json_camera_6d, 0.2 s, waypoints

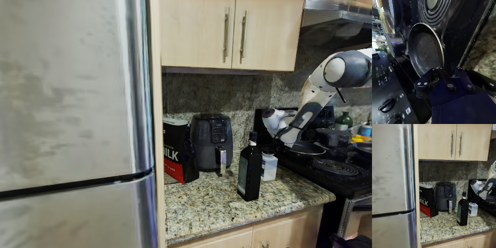R 645 164 1021, 59 65 47, -65 74 -20, 30. Camera 439, 0 -98 -22
{"arm": {"position": [0.645, 0.164, 1.021], "rotation": [0.481, 0.187, -0.857, -0.646, 0.736, -0.202], "gripper": 0.030}}

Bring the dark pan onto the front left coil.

{"arm": {"position": [0.663, 0.181, 1.036], "rotation": [0.481, 0.202, -0.853, -0.657, 0.728, -0.198], "gripper": 0.030}}
